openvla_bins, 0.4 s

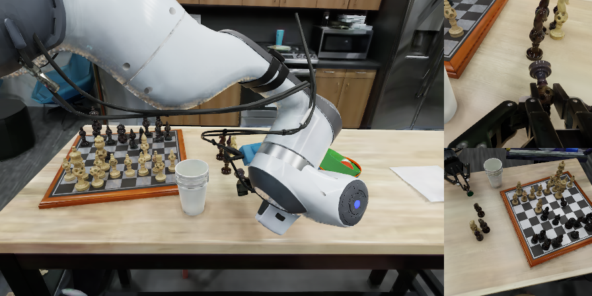R 66 83 709, -37 1 93, 91 -17 37, 22. Camera 481, 3 -87 -49

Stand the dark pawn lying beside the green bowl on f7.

104 111 140 103 100 94 1
